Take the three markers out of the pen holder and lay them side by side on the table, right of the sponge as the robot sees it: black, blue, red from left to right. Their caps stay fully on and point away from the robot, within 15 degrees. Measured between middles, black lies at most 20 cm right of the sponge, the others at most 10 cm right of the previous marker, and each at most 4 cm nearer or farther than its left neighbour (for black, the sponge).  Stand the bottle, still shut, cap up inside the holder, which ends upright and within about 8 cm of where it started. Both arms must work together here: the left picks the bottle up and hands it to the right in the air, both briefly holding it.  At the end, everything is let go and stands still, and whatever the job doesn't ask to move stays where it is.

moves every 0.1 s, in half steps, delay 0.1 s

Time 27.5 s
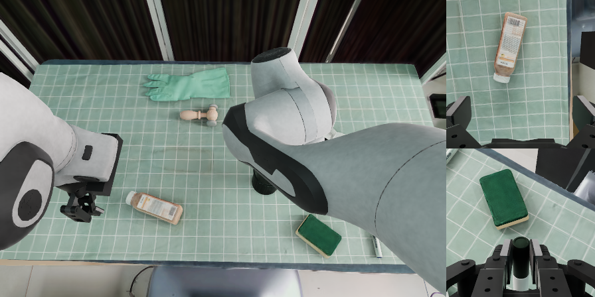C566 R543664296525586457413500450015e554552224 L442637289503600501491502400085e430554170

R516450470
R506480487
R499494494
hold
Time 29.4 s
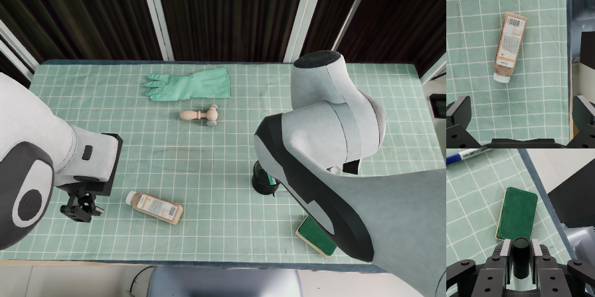C566 R556662293523590463458475413015e555548211 L442637289503600501491502400085e430554170

R527508498496466515490
R526508500495466516490
R526512500496466518490
R528516500496466518490
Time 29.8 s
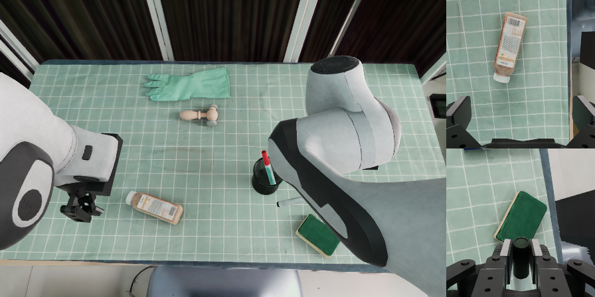C566 R562665293520592466488468406015e556547210 L442637289503600501491502400085e430554170

R524522499496466518490
R523528500495466516490
R524532501495468516490
R527534501496468518490
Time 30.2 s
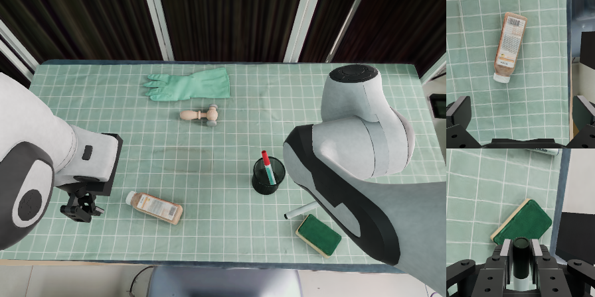C566 R567670293517593467517465408015e557548211 L442637289503600501491502400085e430554170

R524532501496466518490
R523530500496466518490
R522532502495466516490
R524532501496466518490
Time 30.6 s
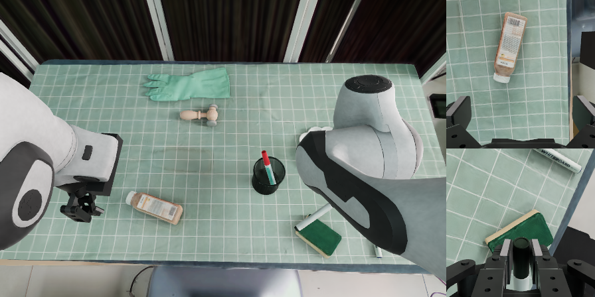C566 R571676293513594469544466417015e559548214 L442637289503600501491502400085e430554170

R526532500496466518490
R526532500496468518490
R524532501495468516490
R523534503495466516490
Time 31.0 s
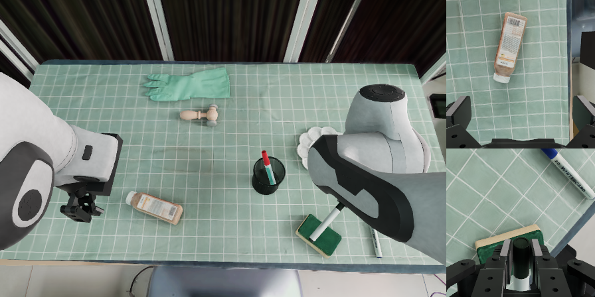C566 R577683293510594468568470433015e561550219 L442637289503600501491502400085e430554170

R523532503496466518490
R524530501496466518490
R527530501496466518490
R523532503495466516490
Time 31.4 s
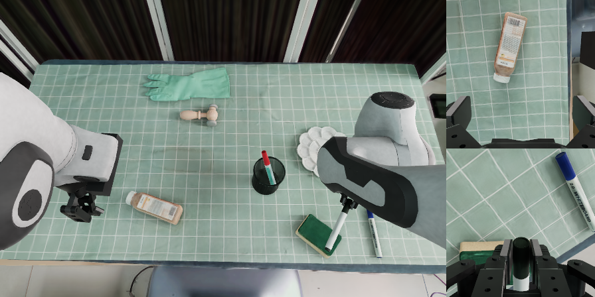C566 R582690293506594467586478454015e564552224 L442637289503600501491502400085e430554170

R523532503495466516490
R523532503495466516490
R526532503496468518490
R527534501495468516490
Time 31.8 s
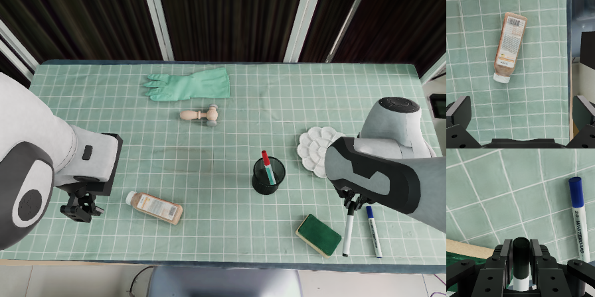C566 R586695293504594465596487475015e567554230 L442637289503600501491502400085e430554170

R524542501496472515490
R520542503497478510490
R515538504498482509490
R509520502499490504490
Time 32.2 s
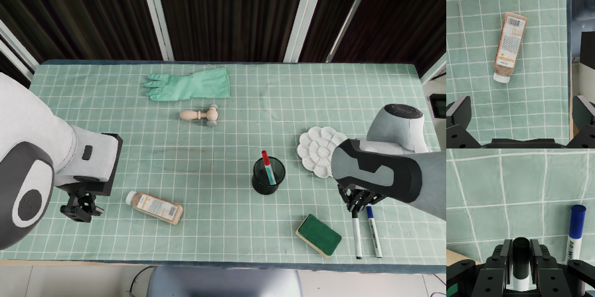C566 R590705293501593463600497496015e571559236 L442637289503600501491502400085e430554170

R506514502499494502490
R504516501
R504522501499496502490
R506520502
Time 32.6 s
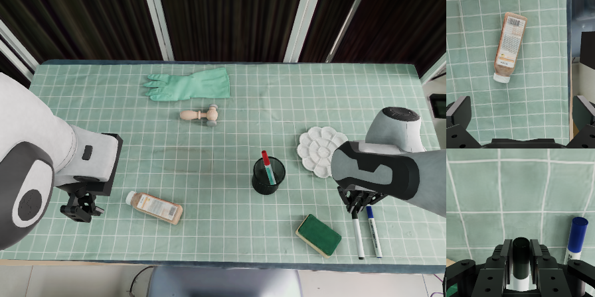C566 R591708293501593462600499499015e573561239 L442637289503600501491502400085e430554170

R507514501500496503490
R507512501
R503510500
R502510501
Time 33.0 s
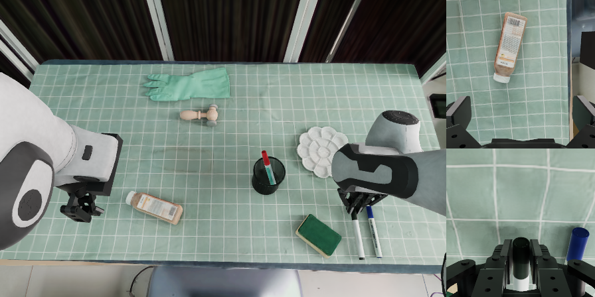C566 R592711293500593463600500501015e574562241 L442637289503600501491502400085e430554170

R500510503
R502508501
R503504500
hold
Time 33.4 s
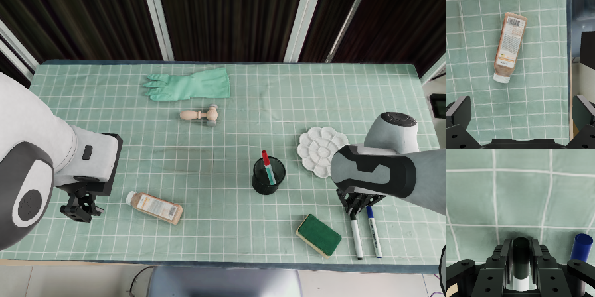C566 R592712293500593463600500501015e575563242 L442637289503600501491502400085e430554170

hold
hold
R500498500500498500519
R500498500500498500519
R499488504500500500519
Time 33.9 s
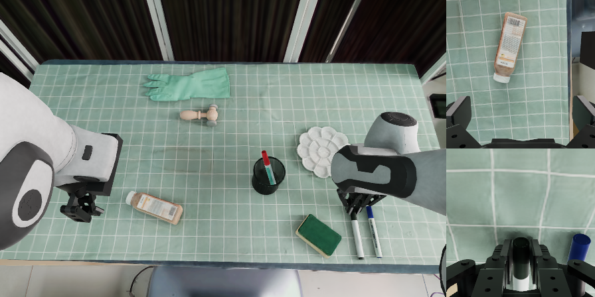C566 R592712294501593463600500502023e574563241 L442637289503600501491502400085e430554170

R499478507500500500511
R485460516506498502500
R471450520513496503500
R450446519525494504500
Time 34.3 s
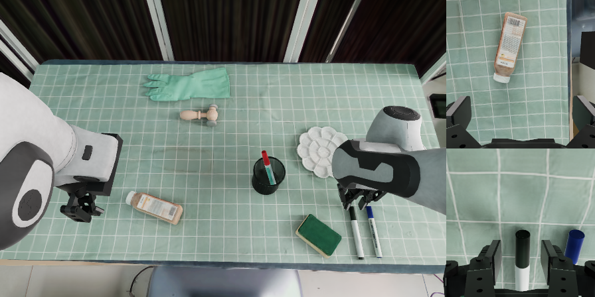C566 R591706296501594466600500503034e573560238 L442637289503600501491502400085e430554170

R436450516532494505500
R428454514535492507500
R429454515535492507500
R431454517536492506500
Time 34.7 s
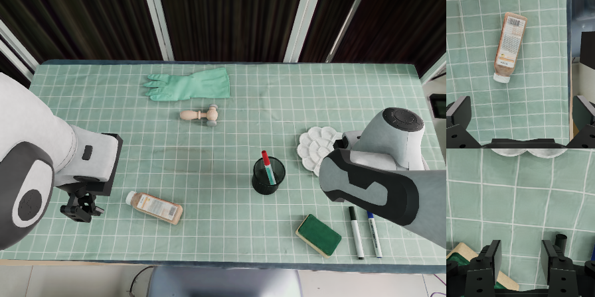C566 R576694302498600491600503509034e565552223 L442637289503600501491502400085e430554170

R429454515536492506500
R426454516536492506500
R428454517535492507500
R431454517536492506500
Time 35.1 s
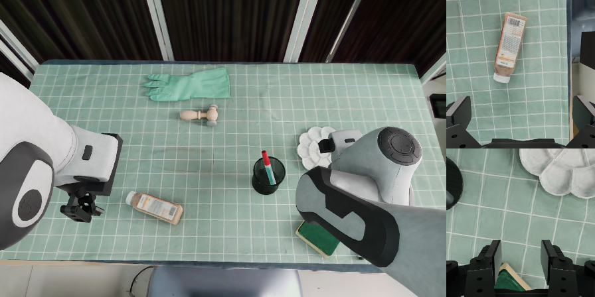C566 R561684306495598517599503515034e557548210 L442637289503600501491502400085e430554170

R431454517536492506500
R431454517536492506500
R431454517535492507500
R435454518533492506500
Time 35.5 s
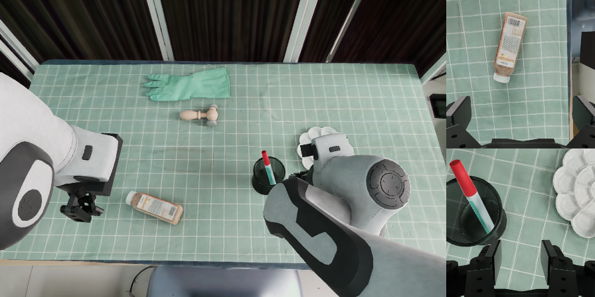C566 R547674310489590542598502522034e554546202 L442637289503600501491502400085e430554170

R436456516532492505500
R454468512525496504500
R470478512519496502500
R481490508512498501500
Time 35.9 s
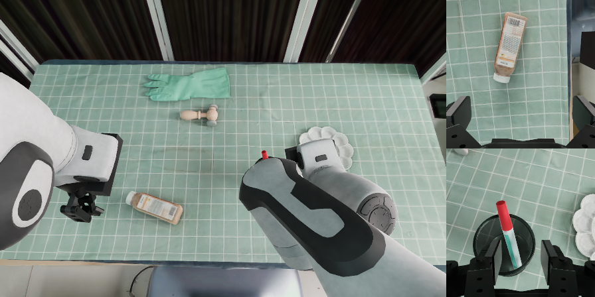C566 R538667312485583554597501525034e555546201 L442637289503600501491502400085e430554170

R486496504507498501500
R496500502
R503504500
R498504499
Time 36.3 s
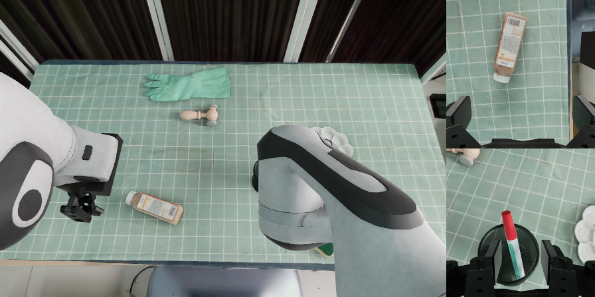C566 R537666313484580558596500526034e554547203 L442637289503600501491502400085e430554170

hold
hold
hold
hold
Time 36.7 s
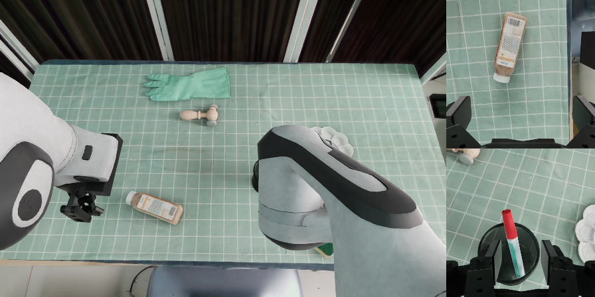C566 R537666312484580557596500527034e554547203 L442637289503600501491502400085e430554170

hold
hold
R493514512497494500500
R487528523494486498500
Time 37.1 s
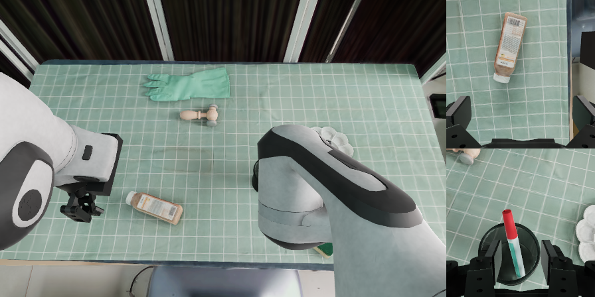C566 R536667313484581557596500528034e553547206 L442637289503600501491502400085e430554170

R481546536491478498500
R479550542492474497500
R480548545492476497500
R482550545492478497500
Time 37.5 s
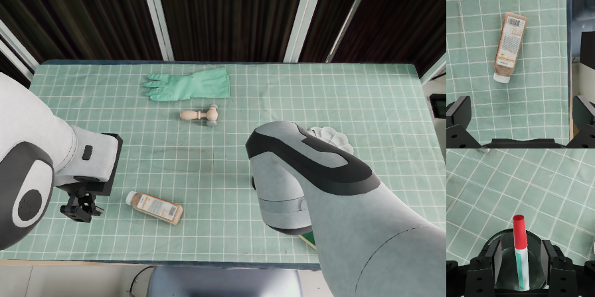C566 R532677321476584549589499545034e550550216 L442637289503600501491502400085e430554170

R481550534496486499500
R484546530
R491530521
R492518514
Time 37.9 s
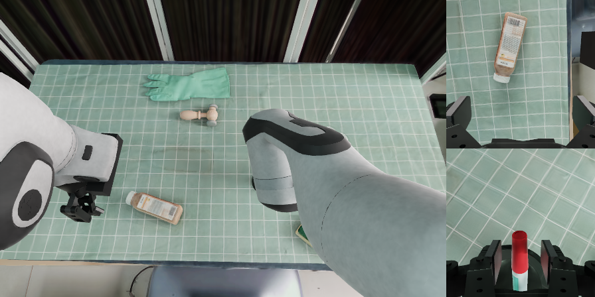C566 R528687327474585545586500550034e547554227 L442637289503600501491502400085e430554170

R498506503500500500466
R499502502500500500466
R500502500498500499469
R500500500500500500479
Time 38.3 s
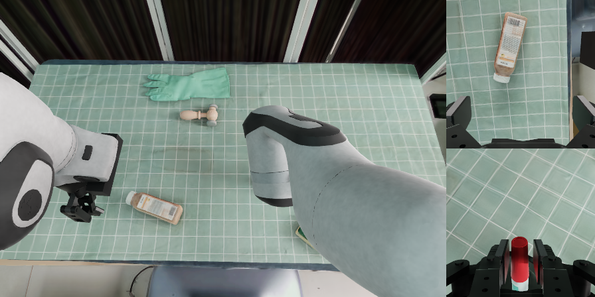C566 R528688328474585545586500550016e546555230 L442637289503600501491502400085e430554170

R500500500500500500484
R500500500500500500484
R495482509500500500484
R489464517
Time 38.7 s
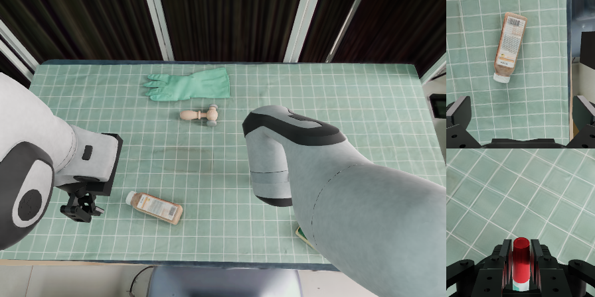C566 R528687328474585545586500550016e547554229 L442637289503600501491502400085e430554170

R480430532
R485448519
R483438525
R481428534
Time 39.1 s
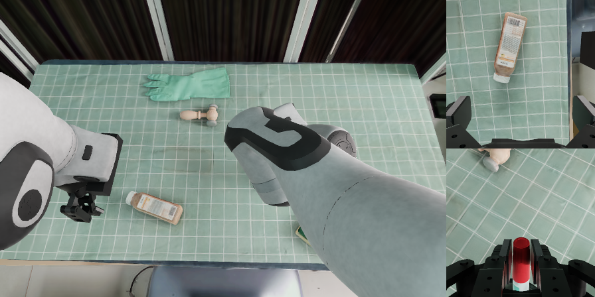C566 R524676334474585546586500550016e548552224 L442637289503600501491502400085e430554170

R472398549
R477418533
R489454520
R497484510
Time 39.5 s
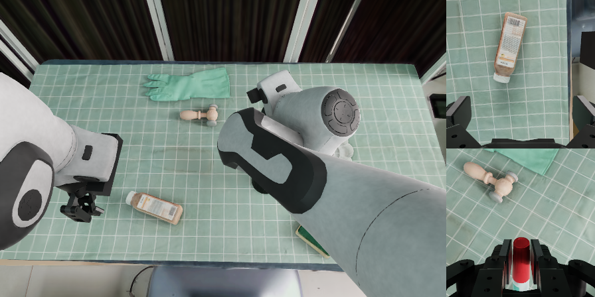C566 R520659342474585546586500550016e551550219 L442637289503600501491502400085e430554170

R498494503
hold
hold
hold
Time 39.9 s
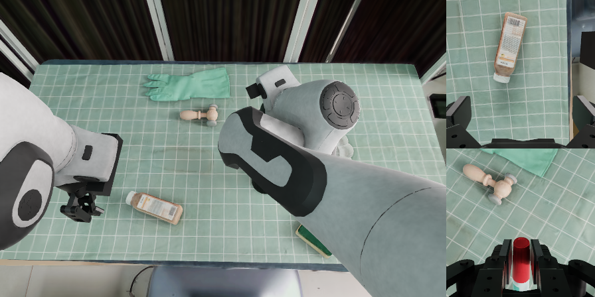C566 R519659342474585545587500550016e551550218 L442637289503600501491502400085e430554170

hold
R513500493496500499490
R530504485491502498490
R551508474488506496490
R560508469487508494490
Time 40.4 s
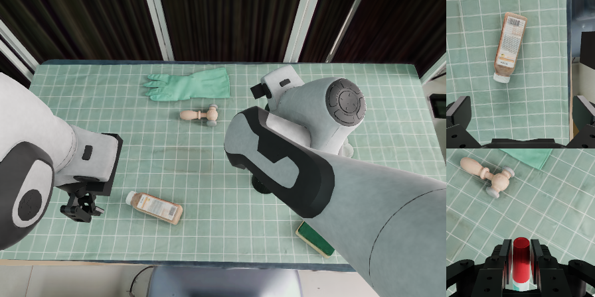C566 R525660340476588542587501548016e553549217 L442637289503600501491502400085e430554170

R561510464484508495490
R562508467484508495490
R563508468485508496490
R562512467485508496490
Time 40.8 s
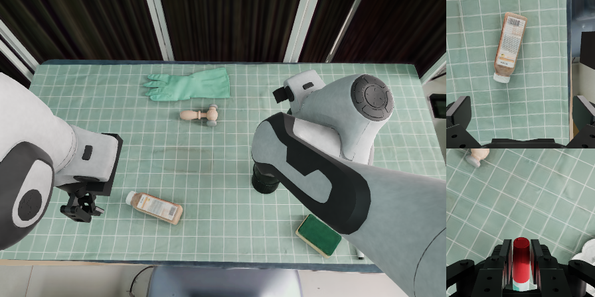C566 R536661334480592534590503543016e556548213 L442637289503600501491502400085e430554170

R560510466485508496490
R562510467484508495490
R562510467484506495490
R562512467484506495490
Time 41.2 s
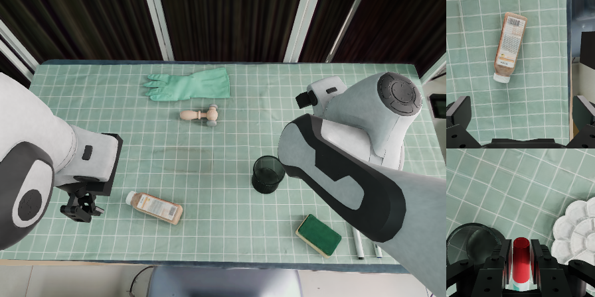C566 R549664328484596525592505538016e559548211 L442637289503600501491502400085e430554170

R559518470487508494490
R558522469487508494490
R556528471485508496490
R558532472485508496490
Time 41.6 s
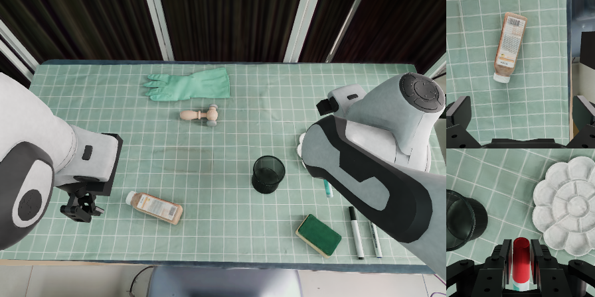C566 R563669320489598514595506531016e560548211 L442637289503600501491502400085e430554170

R555532475487506494490
R554532474487506494490
R554532474485506496490
R557532473485506496490
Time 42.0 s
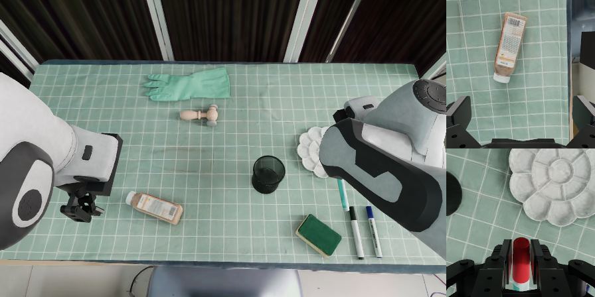C566 R573675315492599506596506527016e561548214 L442637289503600501491502400085e430554170

R557534473487506494490
R554532474488506496490
R554532474488508496490 L503516502500502500500
R555532475485508496490 L506532505500504500500
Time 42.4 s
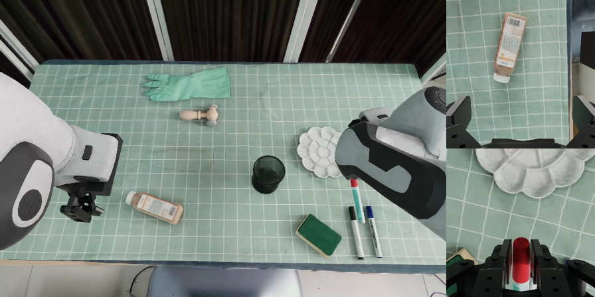C566 R586683309495600496598506521016e563550220 L442638289503600501490502400085e430554171

R557534473485506496490 L511556509500508500500
R555534475485506496490 L515566510499510502500
R557532473487506494490 L517570511500510503500
R555530475487506494490 L516568512502510501500
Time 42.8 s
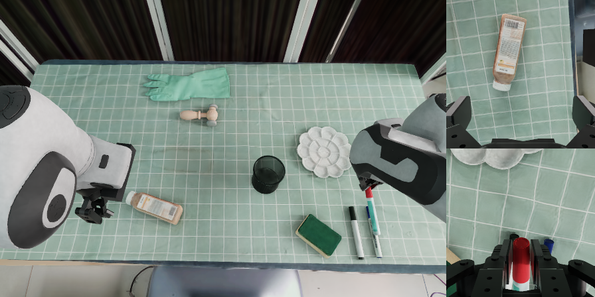C566 R596689304497599487599505516016e565552226 L444649290502600500485501401085e430552175

R555532475487506494490 L513566513502510501500
R554532474485506496490 L513566510500508500500
R554536474485508496490 L514568511500508500500
R551538477485508496490 L514568511499510502500
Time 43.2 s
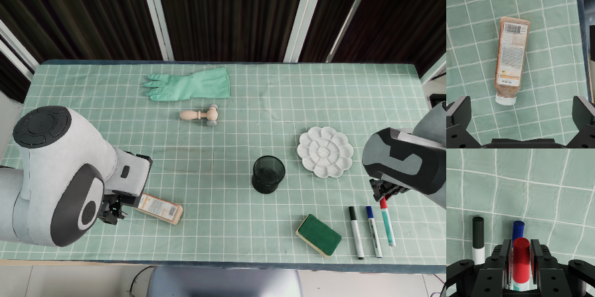C566 R609697297499597477599504510016e567557235 L447664292502600500477501403085e431548187

R545548479482508494490 L514568511500510503495
R535550484482508494490 L514562511502510501495
R518534494488506496490 L509540507502506501500
R510522497493504499490 L506532505500504500500
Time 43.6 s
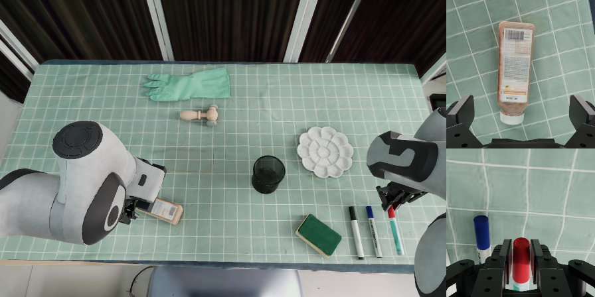C566 R616706294501594466600500504016e569563243 L449677293501600500471500404080e433546198

R505518497494504501490 L507528508500504500500
R505526497494504498490 L508534506500504500500
R504526498494502498490 L506528505500504500500
R500514500 L505516504
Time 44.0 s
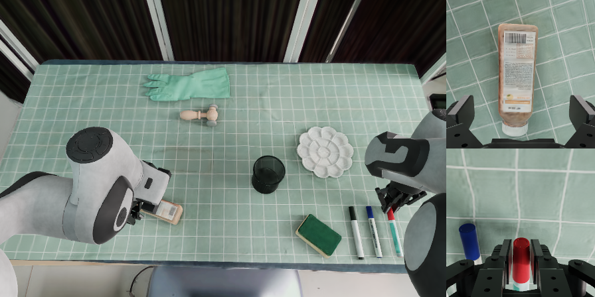C566 R617711293501593463600500502016e570566247 L450683294500600500469500405080e434546205

R503504500 L505512504
R501504498 L505514504500502500500
R501504498 L505516504
R500506500 L505516504500504500500
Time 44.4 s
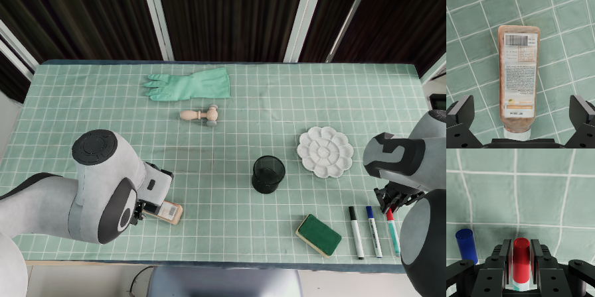C566 R617711293501593463600500502016e570567249 L451685295500600500468500405080e434546208

R500506500 L505516504
R500506500 L505512504
R500504500 L502504504
hold
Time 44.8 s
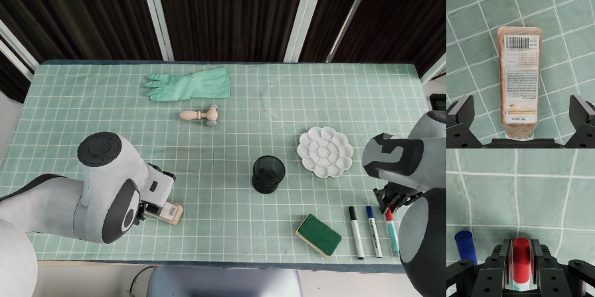C566 R617712293501593462600500503016e570568249 L451688295500600500466500406080e435546211

hold
hold
hold
hold
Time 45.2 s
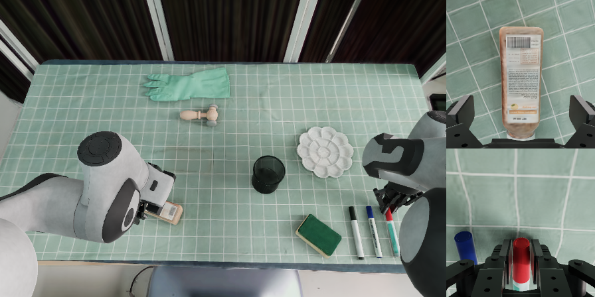C566 R617712293501593462600500502016e570568249 L452687295500600500466500406080e435546211

hold
R500500500500500500518 L501518498
R500498500500500500518 L503536500
R499486504500500500518 L502556501
